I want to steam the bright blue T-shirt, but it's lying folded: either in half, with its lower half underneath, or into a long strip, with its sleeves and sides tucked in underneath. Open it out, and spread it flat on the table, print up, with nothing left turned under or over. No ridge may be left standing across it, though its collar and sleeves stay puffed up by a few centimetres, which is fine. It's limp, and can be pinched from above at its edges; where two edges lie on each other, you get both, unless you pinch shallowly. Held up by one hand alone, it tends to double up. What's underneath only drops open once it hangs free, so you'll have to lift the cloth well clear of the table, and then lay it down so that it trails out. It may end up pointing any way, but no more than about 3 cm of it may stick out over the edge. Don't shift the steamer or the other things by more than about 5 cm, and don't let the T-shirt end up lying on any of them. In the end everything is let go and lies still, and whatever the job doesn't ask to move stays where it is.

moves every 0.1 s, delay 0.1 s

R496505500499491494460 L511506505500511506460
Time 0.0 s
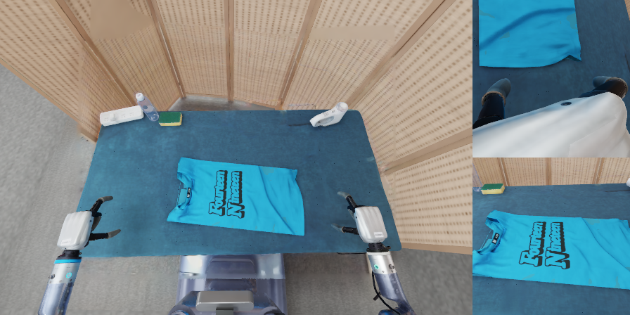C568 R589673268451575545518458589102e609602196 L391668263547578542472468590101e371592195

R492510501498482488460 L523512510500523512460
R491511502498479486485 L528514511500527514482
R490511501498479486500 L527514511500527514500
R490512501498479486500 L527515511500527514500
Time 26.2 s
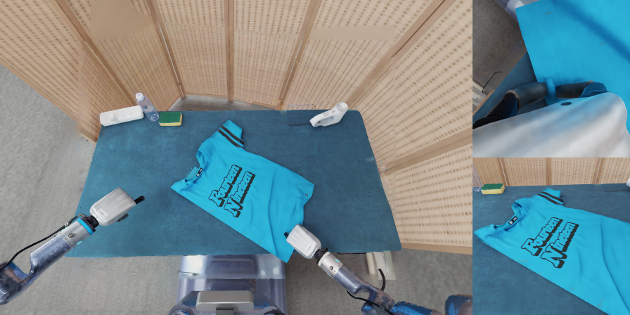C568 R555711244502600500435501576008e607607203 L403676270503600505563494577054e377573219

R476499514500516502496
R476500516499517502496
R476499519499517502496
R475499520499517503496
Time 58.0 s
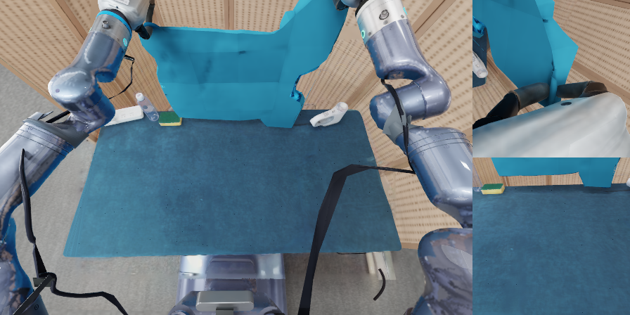C568 R550560371509571570471434570007e560551243 L441581372503588547508452588008e420557249

hold
hold
hold
hold
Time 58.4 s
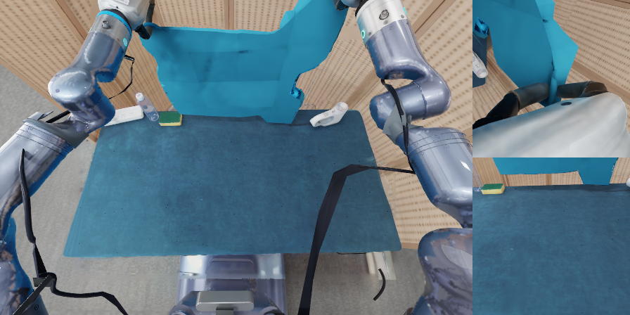C568 R550560372509571570471434570007e560551243 L441581372503588547508452588008e420557249

hold
hold
hold
hold
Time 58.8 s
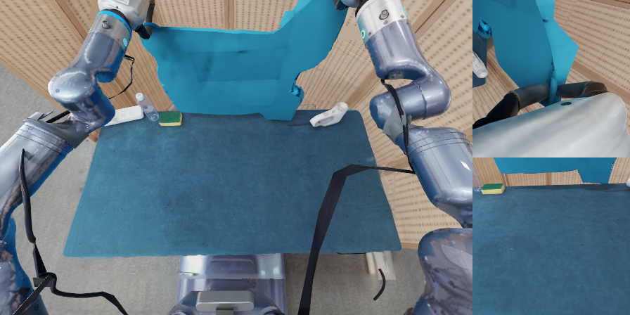C568 R550560372509571570471434570007e560551242 L441581372503588547508452588008e419557249

hold
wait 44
R500508487498501501498 L499508489502500500496
R500516474497502501498 L498517478504500500496
R500511478498501503498 L496513481503500503496
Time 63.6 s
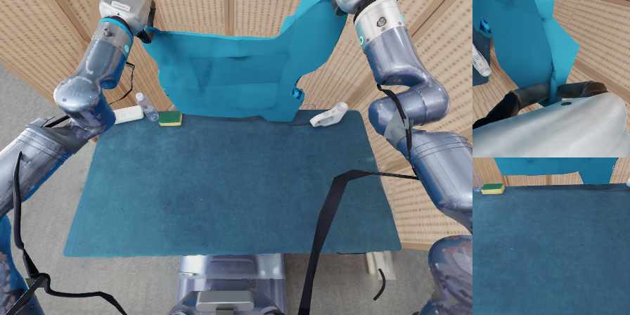C568 R551564366511573568472437572006e561547240 L441585368504587549508450586008e415558248

R500509479499501502498 L496511482
R500514474 L498516479
R500514477499500502498 L498516482
R501513478499501502498 L498516482
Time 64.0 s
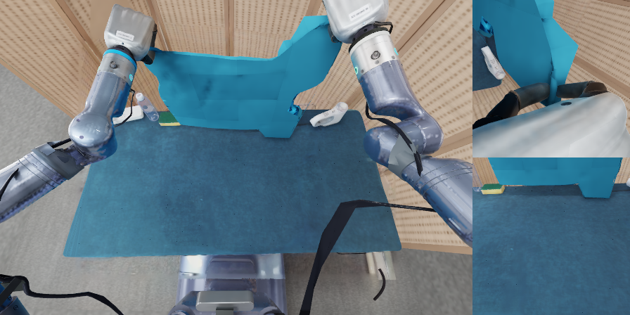C568 R550571357510575566473438574006e562541233 L440592360503587550509450586008e407559245

R500517475499501501498 L498519480
R499517479 L498518483
R500517480500501500498 L499518482
R500519476 L499520479
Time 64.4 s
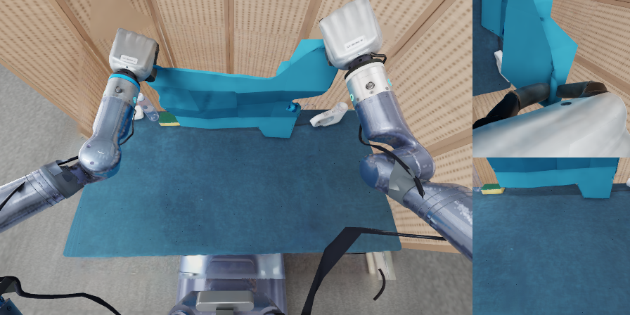C568 R550578348511575565474439575006e563539230 L440599353503586551509449586007e403560243

R500517480 L499519483
R501515481 L500518481
R502519478502501501498 L500522476
R501517482 L499520480
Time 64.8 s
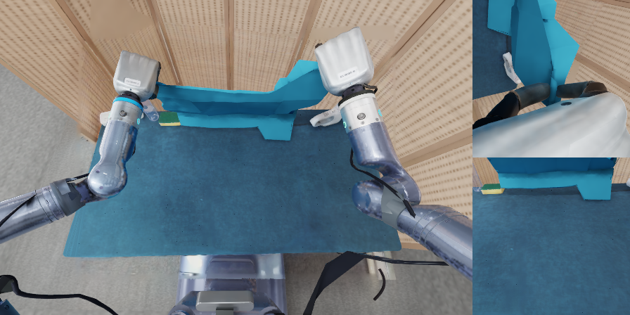C568 R550586338511575566474438574006e564539230 L440607344502586551509449586007e400563242

R500517481503500500498 L499519480
R500519476504500500498 L500521476
R501519480502500500498 L499520480
R501516481504500500498 L499519481
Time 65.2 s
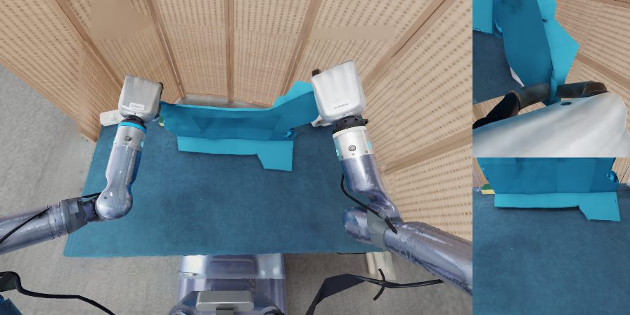C568 R550594330511573568475436572006e564543234 L440615336503586550509450586007e398567242

R500519476506499500498 L498521477
R500518479504499500498 L499520480
R501517479505500500498 L499518481501500500497
R501520475508500500498 L499520479
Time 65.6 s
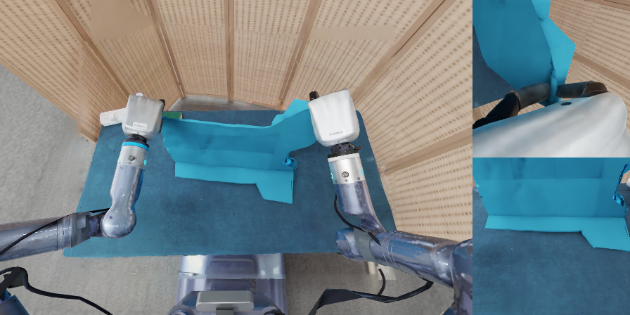C568 R550601321510567574474430567006e565551241 L440621328503585552509448585007e396572243

R500520478506500501498 L498522481500500500497
R500519478505500501498 L499520481501500500497
R499521474505500500498e513546515 L499521478
R500521478503500500498e526542505 L499520480501500500497
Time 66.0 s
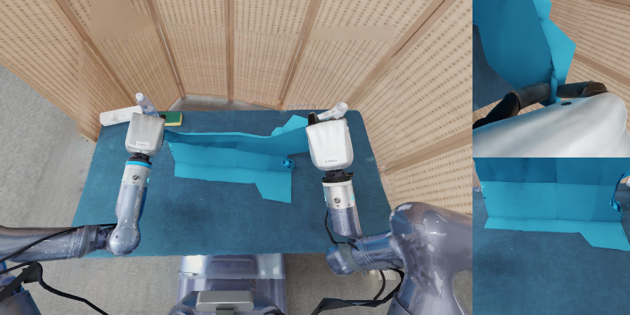C568 R549609311511560579472425560006e568567248 L440630319503585553509447584007e395581244

R500520478502500502498 L499520480502500500497
R499521475502500502498 L499523476503500500497
R500518479501500503498e530540488 L499521479
R500518479500500503498e524535486 L499521479
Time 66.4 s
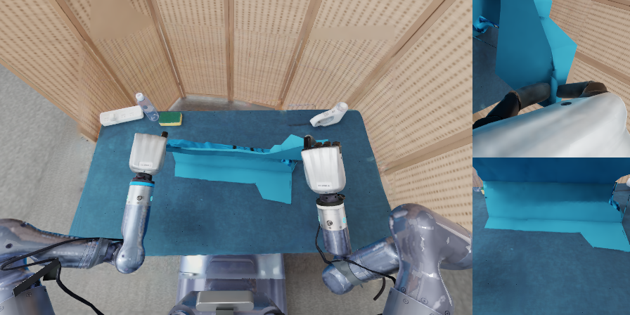C568 R549617302511558581473423558006e579585247 L439637311503583556510444582007e394592244

R500521475499500502498 L499522476
R499518480 L499520480
R500517480498501501498 L499519479
R500520475e514533481 L499522475499500500497
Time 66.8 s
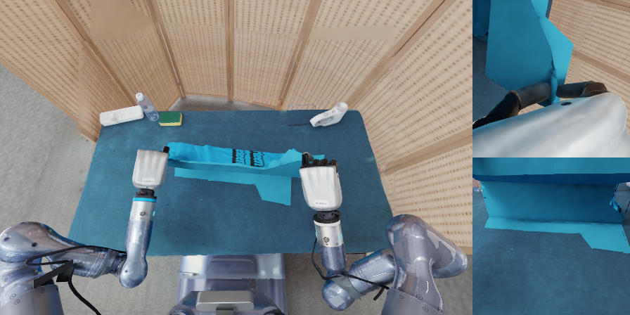C568 R549625293511559580473424559006e586597242 L439644302503582557510443582007e394602242

R500516480498500502498e514526481 L499520479
R500516480497500502499 L499518479496499500497e493522484
R500519475497500501499 L499521475494500500497e490523479
R500516479497500501499e512521476 L500519478494500499497
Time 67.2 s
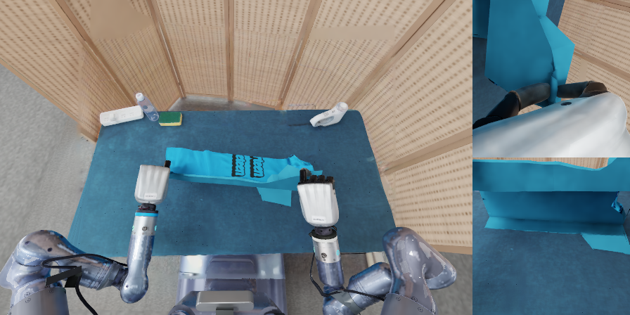C568 R549632284510562578474426562005e590608235 L439652293503585553510447584007e393610238

R500515480496501501499e516519471 L500518478494500499497
R500518477495501501499 L500520474493500499497
R499516481495500501499 L499518478494500500497e492515480
R500517481494501500499e511512472 L500518478494500500497e491515477
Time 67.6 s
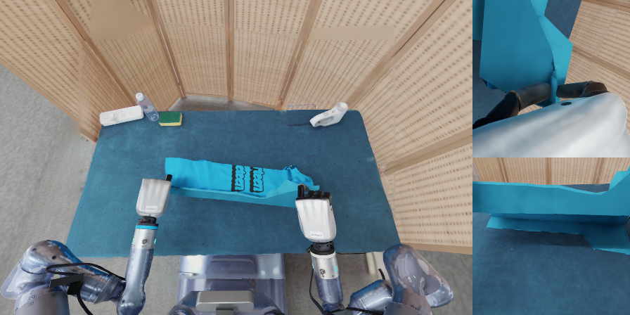C568 R548639276510567574474430567005e594616225 L439660284503589546510454588007e392616232

R500520477493501500499e513514464 L500522475492500499497
R500516481494501501499 L500519479493500500497
R500517481494501501499 L500519480493500500497
R500522478493501501499e507509469 L500523476492500500497e496512480
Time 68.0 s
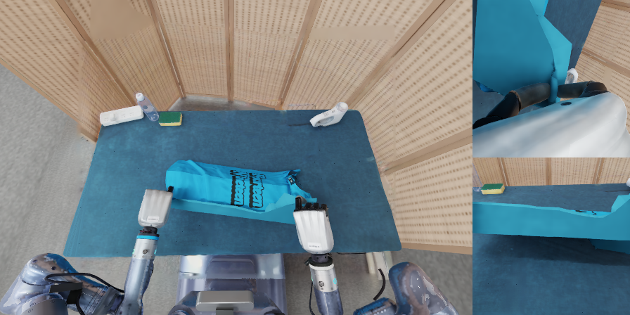C568 R548646267511573567475436573005e597620215 L438667275503593537510463592007e389621225

R500518482494501500499e509505468 L500519480494500500497e495510480
R501518482494501500499 L500520480494500500497
R500522478493501501499 L499524477493500500498
R500518482494501500499 L499520482494500500498
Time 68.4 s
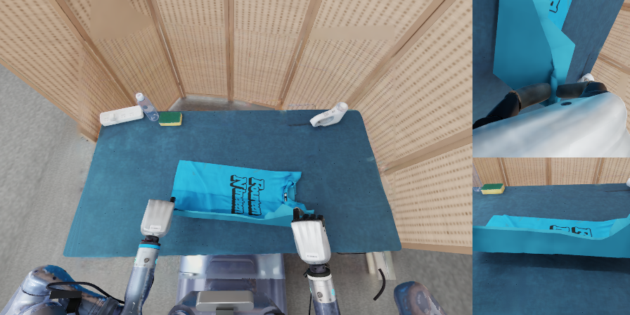C568 R548655259511580559476444579005e599623205 L438676266503596528510472596006e388624220

R500518483494501500499e501504478 L499520484494500500498
R500524479493501501499e501505475 L499525481492500500498
R500520483495501501499 L499522484493500501498
R499521484495501500499 L499522487494500501498
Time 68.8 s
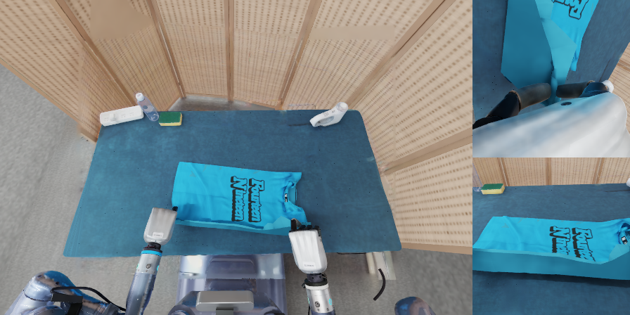C568 R548663252511584552477451584005e598625197 L438684260503598519510481598006e389626217

R500527482495502500499 L499526487493500501498
R500524484495502501499 L499524488493501501498
R500524485494502501499 L499524489493501500498
R500529484493502501499e496505486 L499528488492500501498
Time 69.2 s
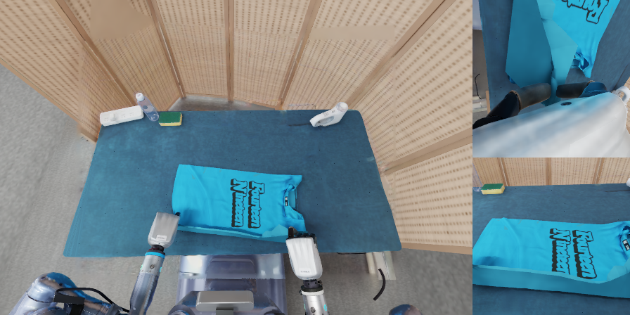C568 R548673245512588546480457588005e596629193 L438694255504599510511490599006e389627216

R499523488494501500499e497503488 L499522490494500501498
R500523489494502501499 L500517498494500500498
R500529487493504502499 L499520503492501501498
R499527488494503502499 L498520500492501502498
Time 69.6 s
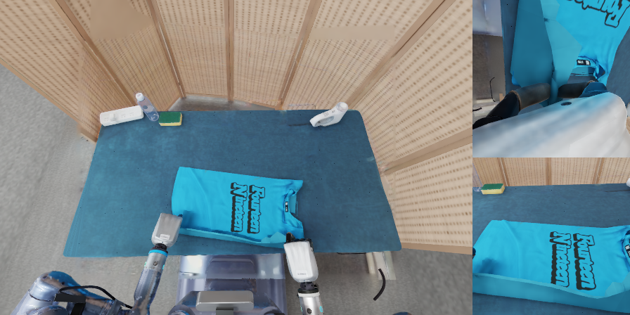C568 R548682241512591540485461591005e594631189 L439700256504600503511496599006e390627218

R498537485490502503499 L497520498493501502498
R498546483487501503499 L498520500494501502498
R499527492493502502500 L499511505
R500521498494502502500 L500508507501501501499
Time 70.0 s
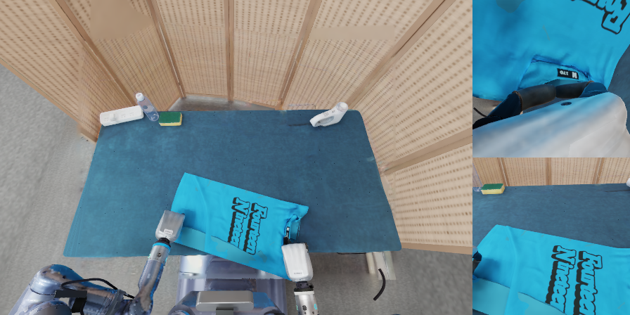C568 R548696236509596528488473596000e592633187 L438707256501600496512504599005e391626220

R500500500500500500500 L500500500500500500499
R500500500500500500500 L500500500
R499503499
R500503500 L499502501
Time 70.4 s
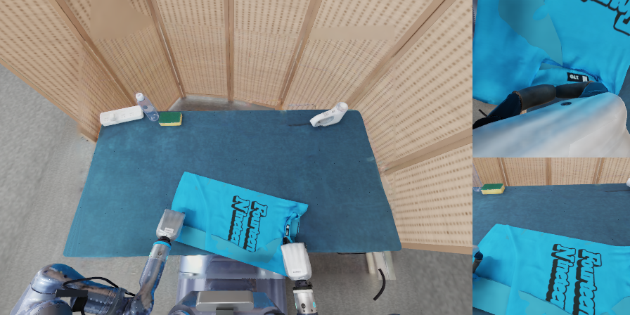C568 R548698236508596526490475596000e592633188 L438708256501600496513504599005e391626221

hold
hold
hold
hold
R507490503497500503540 L502502508502496501499
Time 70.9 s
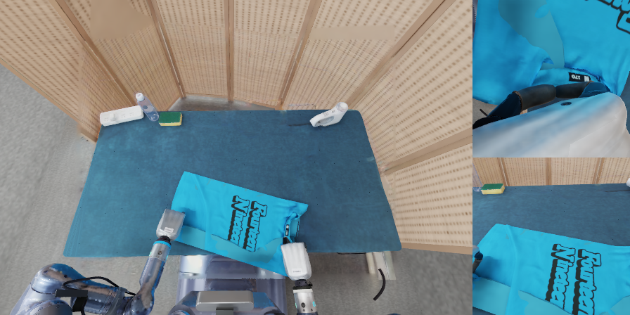C568 R548698236508596526490475596000e593631189 L438708257501600496512504599005e392628221

R515480505495500506540 L505504517503491501499
R523477507495500505540 L508503521502488500499
R523478506494499504526 L509503521502488500499
R526482509495498502514 L510502522502490500499
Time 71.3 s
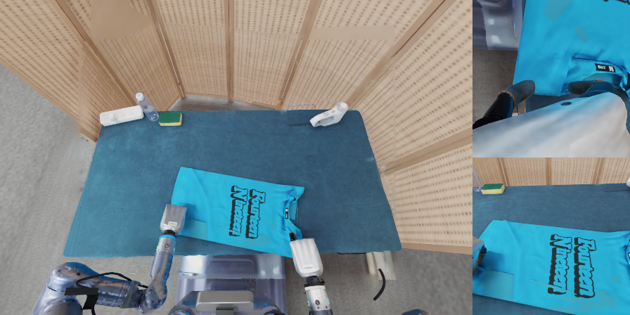C568 R555689239498598518492482598051e601620195 L440710265500600500498500600005e398633222

R530486511497498500506 L510501523501491500499
R532488512497498498500 L511500526500490500499
R532489512497497498500 L511500526500490500499
R533490512498498498500 L512500528500491499499
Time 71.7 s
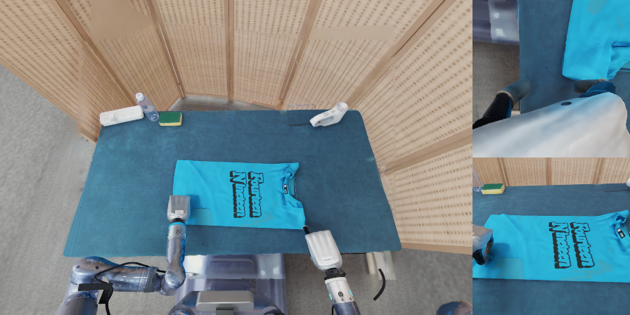C568 R566683244496599514490486598053e607604203 L443710275499600500484500599005e407637225

R535492512498499498500 L511500529500491499499
R534494511497499498500 L512500531500492500499e528498521
R533495510498499497500 L512500531500492500499e530494524
R528497508 L511499530500493500499
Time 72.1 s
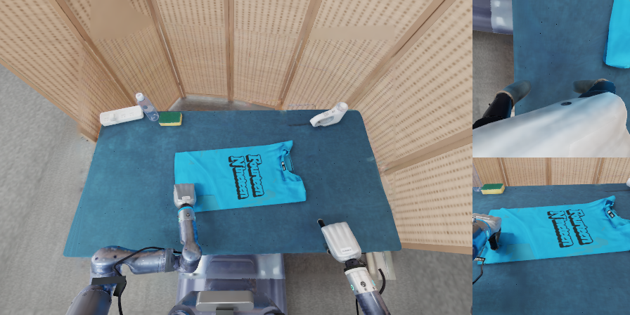C568 R579681249497599511489489599053e608590208 L448710288499600500471500596005e417637231

R522499505499499498500 L509500525500495500499
R517500503 L508500519500496500499
R510500501 L505500510e512491513
R507500501 L504500508e510490514
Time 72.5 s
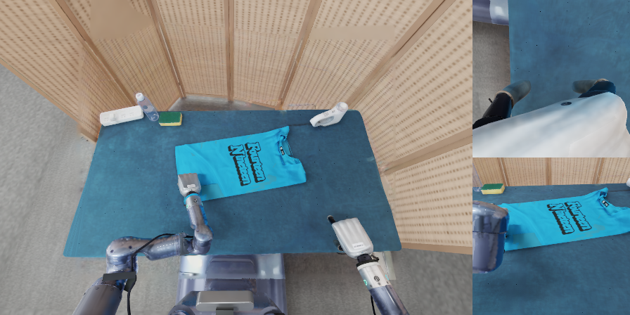C568 R586681250498599510488490599053e608585210 L451710296501600500465500594005e425635236

R507500501499500500500 L500499511500499501499
R508499501 L501499512501498500499
R507500501 L502500509
R506500500 L503501506500499500499e510492509
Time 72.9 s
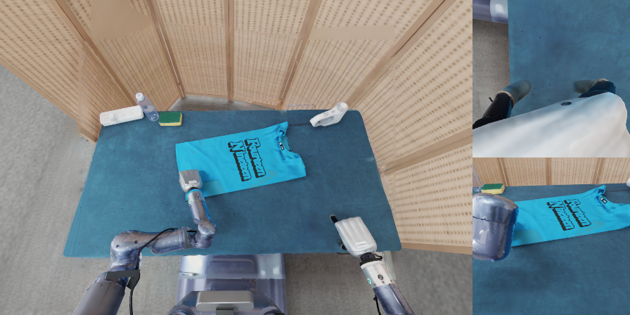C568 R588680251498600509488491599053e608584210 L451710300500600500463499593005e429633240

R506500500 L503500506500498500499e511490511
R506500500 L501498508
R505500500 L501499508
R504500500 L501500505
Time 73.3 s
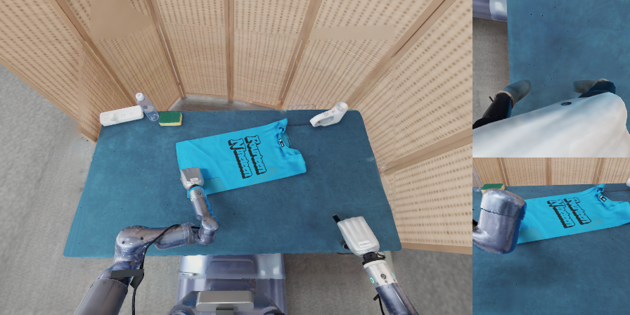C568 R590680251498600509489491599053e608583210 L452710303500600500461500592005e432630242

R502500500 L501500502
Le504495504
Le504495504
L499499501
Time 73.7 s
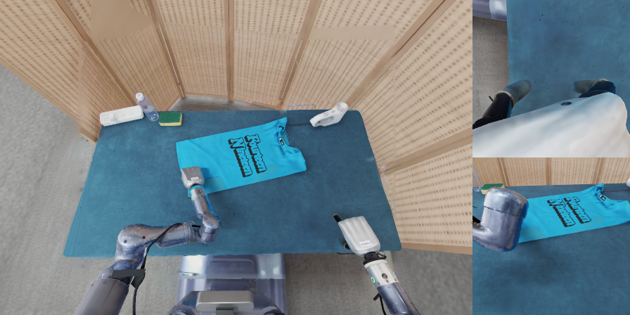C568 R591680251498600509489491599053e608583210 L452710303500600500462500592005e432630243

hold
hold
hold
L497491504500504500499
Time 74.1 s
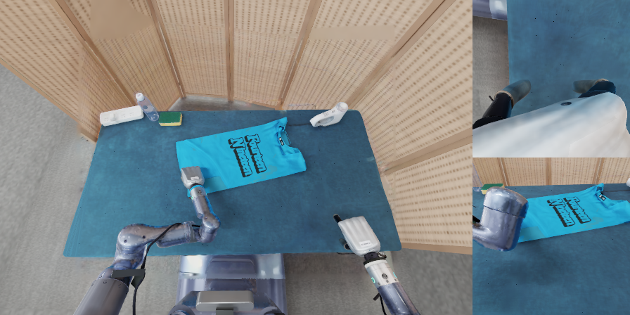C568 R591680251498600509488491599053e608583210 L452710303500600500462499592005e430628244

L494482509500510500499
L492477507503511501499
L494476501506510502499
L496481491507508502499
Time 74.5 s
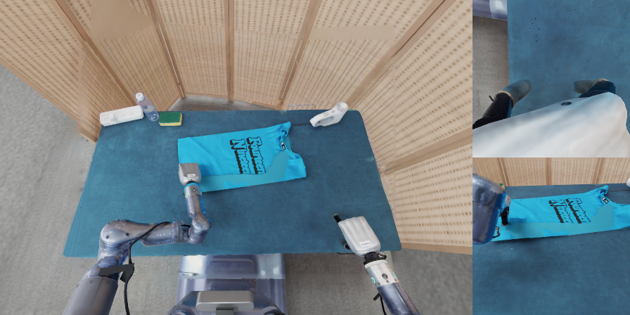C568 R591680251498600509488491599053e608583210 L450702305499600504475495597005e423625246

L497484485508507502499
L498489480508505502499e495501498
L498492477507504502499e499504497
L499497475505504502499
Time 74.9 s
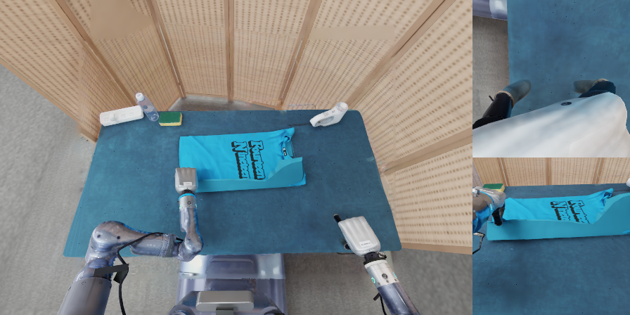C568 R591680251498600509488491599053e608583210 L449696298497599516483483597005e419626244

L501502474503502501499
L501507474
L502509475499502500499
L501513477496501499499
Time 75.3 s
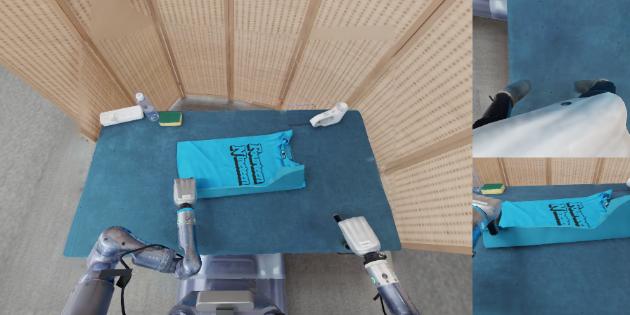C568 R591680251498600509488491599053e608583210 L449698288496598519485481597005e420629241

L501516479495500499499
L501511487496500499499
L501512488495501499499
L501513489494501499499
